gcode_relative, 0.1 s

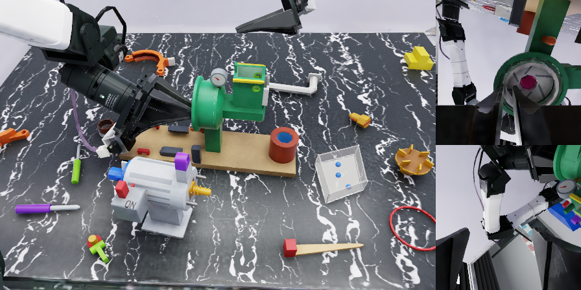R 360 -3 278, -3 90 -43, -60 -36 -72, 83. L 288 74 121, -19 -85 -48, 97 -8 -24, 12. Camera -104 -8 483, 67 5 -74, 6 -100 -2

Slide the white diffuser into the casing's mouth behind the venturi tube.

T1 G91 G1 X0.0 Y0.0 Z0.0 A0.0 B0.0 C0.0 S83.1
T2 G91 G1 X0.6 Y1.9 Z0.1 A0.0 B0.0 C0.0 S19.3
